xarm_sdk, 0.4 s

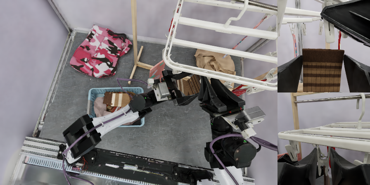R 346 -177 452, 77 36 52, 43 -91 0, 22. L 358 -165 378, 32 -71 62, -91 -41 0, 71. Camera 149 0 858, 28 5 -96, 17 -99 0
right.set_servo_cartesian([345.7, -176.6, 451.5, 0.3, -58.6, -155.1])
right.set_gripper_position(214)
left.set_servo_cartesian([357.8, -165.3, 378.3, -0.4, -51.4, 114.8])
left.set_gripper_position(703)

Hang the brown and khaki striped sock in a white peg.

right.set_servo_cartesian([345.7, -176.5, 451.5, 0.2, -58.7, -155.4])
right.set_gripper_position(42)
left.set_servo_cartesian([358.7, -161.0, 384.6, -0.3, -51.4, 114.9])
left.set_gripper_position(570)
